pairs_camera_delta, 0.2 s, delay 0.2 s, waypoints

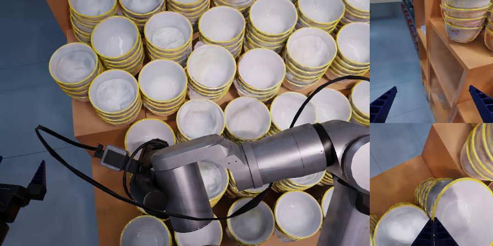R -99 90 782, -40 -2 92, 33 -94 12, 3. L -389 92 816, 11 -76 65, 99 9 -6, 103. Camera 1023, 0 -39 -92

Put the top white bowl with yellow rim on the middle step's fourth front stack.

R: position x=-1 y=-1 z=-1 rotation rx=+0.8 ry=+0.0 rz=-0.1 grip=-3
